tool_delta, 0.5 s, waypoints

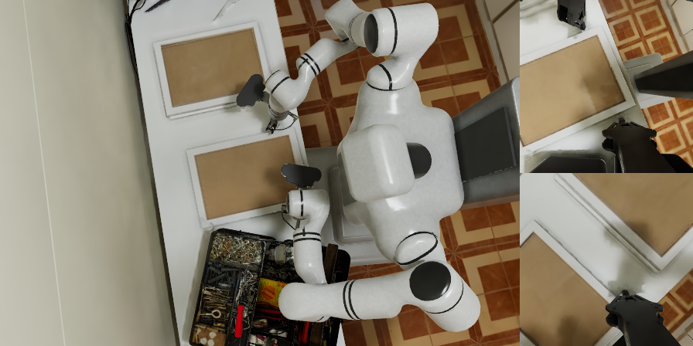R 50 1294 353, -1 100 0, 53 0 85, 0. L 105 1274 81, 2 100 0, 98 -2 -18, 0. Camera 1301, 0 99 15, 100 0 0

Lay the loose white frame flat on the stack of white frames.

R499500498500500500500 L497503506
